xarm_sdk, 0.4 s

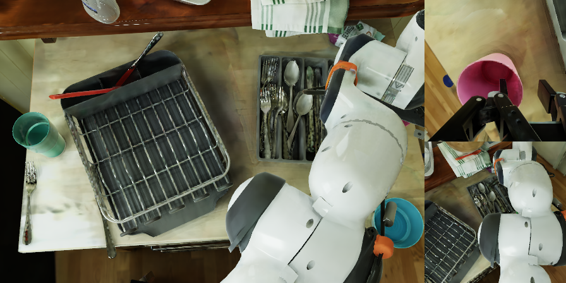R 643 -381 83, -6 -12 -99, 28 95 -14, 38. Camera 188 -22 1022, 30 5 -95, 17 -99 0
arm.set_servo_cartesian([642.8, -381.3, 82.7, -172.1, -1.5, 163.7])
arm.set_gripper_position(383)

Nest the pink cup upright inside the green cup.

arm.set_servo_cartesian([645.0, -383.6, 79.5, -171.9, 0.2, 163.8])
arm.set_gripper_position(1)
